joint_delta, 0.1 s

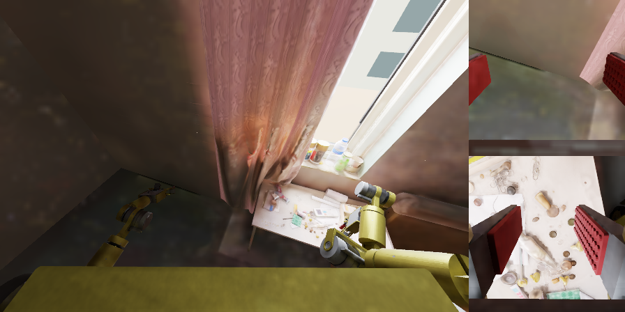R joints -72 99 -57 85 -17 -95 -83, 355 -588 106, 0 0 -100, -78 62 0, 43. L joints -80 -91 106 -101 19 44 -22, 575 408 188, 76 -2 -65, 0 -100 2, 83. Torso joints 402. Base. Camera 58 0 973, 71 0 -70, 0 -100 1

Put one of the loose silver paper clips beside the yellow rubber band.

R473481500507536512512499 B500500500
